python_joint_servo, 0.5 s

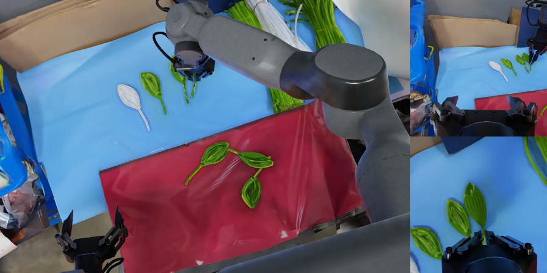R joints -4 81 -61 38 143 -31 55, 550 -83 11, 0 0 -100, -36 -93 -1, 6. L joints 114 -72 -26 -123 -13 14 -3, 286 194 162, 79 -15 -59, -15 -99 4, 88. Camera 123 14 1188, 23 -7 -97, -28 -96 0
right.servo_j([-0.073, 1.411, -1.061, 0.663, 2.503, -0.537, 0.955])
right.gripper.move(0.006)
left.servo_j([1.985, -1.264, -0.452, -2.144, -0.228, 0.240, -0.060])
left.gripper.move(0.088)

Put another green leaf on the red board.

right.servo_j([-0.061, 1.381, -1.054, 0.728, 2.522, -0.519, 0.993])
right.gripper.move(0.000)
